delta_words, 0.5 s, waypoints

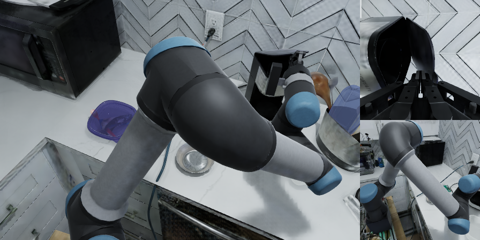R 357 531 740, 23 17 96, 4 -98 17, 1. Camera 838, 0 74 68, 100 0 0

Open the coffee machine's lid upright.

R left 11 up 47 away 57 tipaway 0 close 1
